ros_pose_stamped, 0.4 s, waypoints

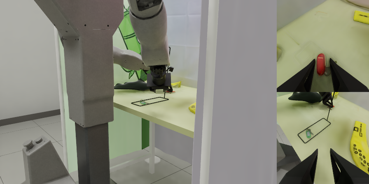R 243 -208 93, 52 53 -67, 74 -67 4, 35. L 542 25 15, 48 -52 -71, -73 -68 1, 41. Camera -518 -1061 338, 59 78 -22, 80 -60 -1
right_pose: {position: {x: 0.2430, y: -0.2079, z: 0.0928}, orientation: {x: -0.832, y: -0.377, z: -0.378, w: 0.150}}
right_gripper: {position: 0.0346}
left_pose: {position: {x: 0.5424, y: 0.0250, z: 0.0154}, orientation: {x: 0.848, y: -0.367, z: 0.349, w: 0.156}}
left_gripper: {position: 0.0413}

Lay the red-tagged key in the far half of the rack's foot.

right_pose: {position: {x: 0.2407, y: -0.2061, z: 0.0919}, orientation: {x: -0.831, y: -0.379, z: -0.378, w: 0.150}}
right_gripper: {position: 0.0356}
left_pose: {position: {x: 0.5437, y: 0.0250, z: 0.0105}, orientation: {x: 0.848, y: -0.366, z: 0.350, w: 0.156}}
left_gripper: {position: 0.0420}
